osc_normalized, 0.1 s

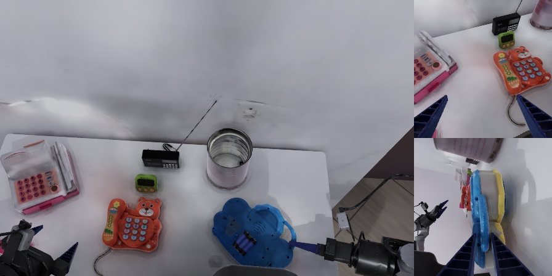R 291 -176 57, 27 94 -22, 19 -28 -94, 24. L 247 429 151, 77 -28 -58, -34 -94 0, 103. Camera 48 50 1053, 49 3 -87, 6 -100 1

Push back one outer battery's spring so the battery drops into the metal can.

[0.003, 0.013, -0.004, 0.000, 0.000, 0.000, 0.55, 0.000, 0.000, 0.000, 0.000, 0.000, 0.000, -1.00]
